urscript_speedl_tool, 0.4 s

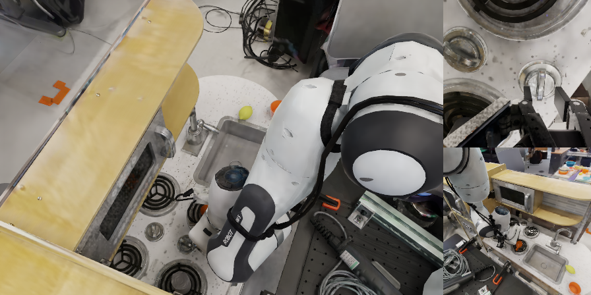R -2 1014 264, -6 98 -17, 100 6 0, 31. Camera 1044, 0 87 50, 100 0 0

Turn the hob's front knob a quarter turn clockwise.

speedl(in_tool([0.000, 0.000, -0.001, 0.00, 0.00, 0.00]), a=5)
rq_move(163)
